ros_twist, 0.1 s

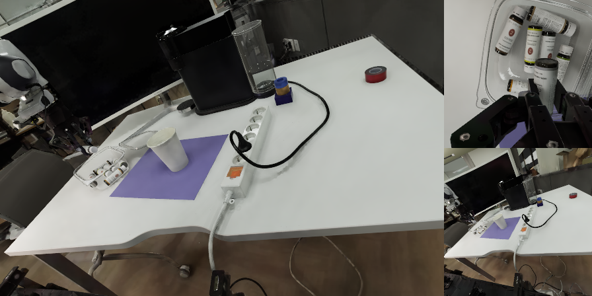R 537 271 123, 1 -1 -100, 96 -28 1, 23. Camera 48 -428 376, 75 39 -53, 20 -90 -38

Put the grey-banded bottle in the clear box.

twist: {linear: {x: 0.006, y: 0.015, z: 0.003}, angular: {x: 0.01, y: 0.00, z: 0.07}}
gripper: {position: 0.000}
